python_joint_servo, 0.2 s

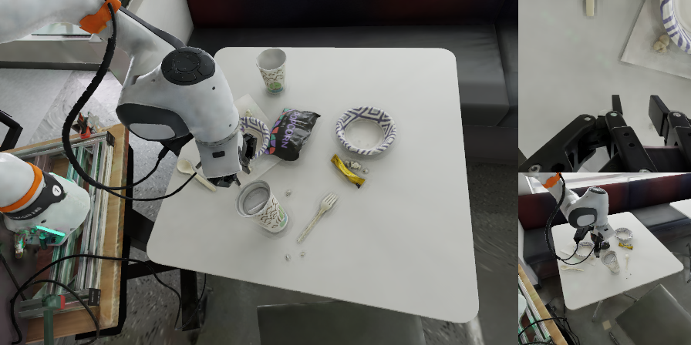R joints 18 12 -21 -140 11 151 34, 483 -33 113, -2 2 -100, 73 68 0, 32. Camera 587 -370 733, -8 47 -88, 97 -14 -17
arm.servo_j([0.318, 0.218, -0.371, -2.438, 0.192, 2.641, 0.587])
arm.gripper.move(0.032)

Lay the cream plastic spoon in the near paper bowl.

arm.servo_j([0.410, 0.106, -0.356, -2.716, 0.134, 2.833, 0.738])
